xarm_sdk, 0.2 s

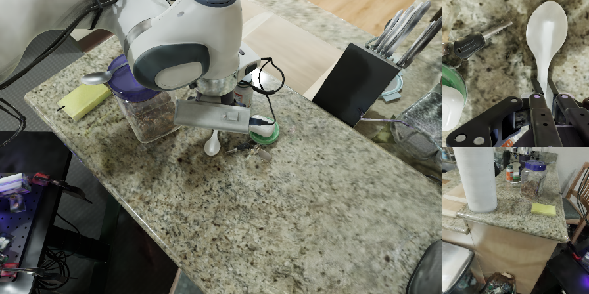R 672 189 16, 0 0 -100, -99 15 0, 9. Camera 694 -164 596, -2 45 -89, 100 1 -1
arm.set_servo_cartesian([671.5, 189.1, 16.0, 179.8, 0.2, -98.8])
arm.set_gripper_position(91)

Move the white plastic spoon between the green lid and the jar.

arm.set_servo_cartesian([671.7, 188.8, 16.0, 179.7, 0.2, -98.7])
arm.set_gripper_position(309)
